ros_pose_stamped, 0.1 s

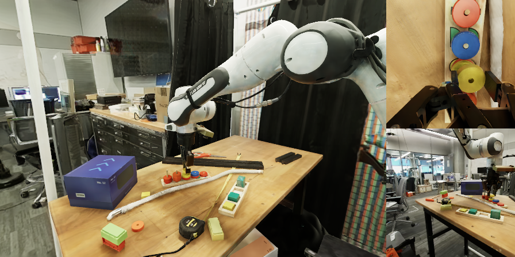R 685 -11 61, 0 0 -100, -89 45 0, 35. Camera 115 474 432, 71 -66 -25, -68 -73 -3
pose: {position: {x: 0.6850, y: -0.0107, z: 0.0608}, orientation: {x: -0.525, y: 0.851, z: 0.002, w: 0.001}}
gripper: {position: 0.0354}

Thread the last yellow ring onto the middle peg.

pose: {position: {x: 0.6898, y: -0.0112, z: 0.0557}, orientation: {x: -0.524, y: 0.852, z: 0.000, w: 0.002}}
gripper: {position: 0.0005}
